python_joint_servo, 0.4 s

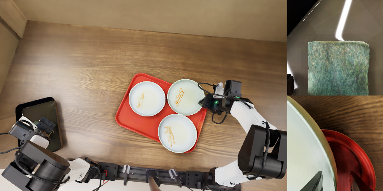R joints -7 105 55 -27 -21 12, 349 -226 29, 25 34 -90, -23 -89 -40, 28. L joints 64 92 29 7 1 3, 147 543 21, 27 49 -83, 88 -48 0, 93. Camera 74 51 924, 31 2 -95, 9 -100 1
right.servo_j([-0.119, 1.831, 0.960, -0.476, -0.374, 0.218])
right.gripper.move(0.028)
left.servo_j([1.123, 1.605, 0.501, 0.120, 0.017, 0.057])
left.gripper.move(0.093)

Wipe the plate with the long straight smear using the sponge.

right.servo_j([-0.119, 1.831, 0.957, -0.472, -0.375, 0.220])
right.gripper.move(0.000)
left.servo_j([1.123, 1.605, 0.499, 0.113, 0.016, 0.055])
left.gripper.move(0.037)
